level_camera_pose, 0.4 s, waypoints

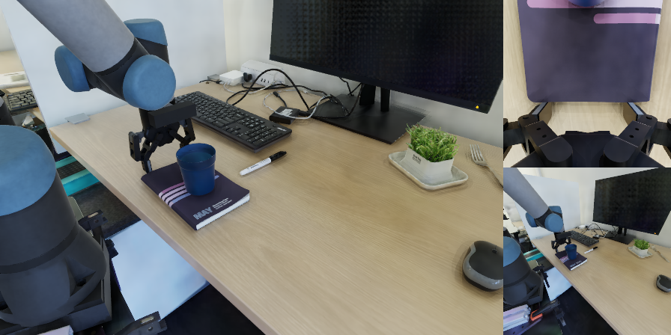R -201 395 634, -1 100 0, -75 -1 -66, 85. Camera 407, -1 54 84, 100 2 0
R450599409499600500425499434085

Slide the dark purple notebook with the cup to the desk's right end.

R455599403499600499425499434085
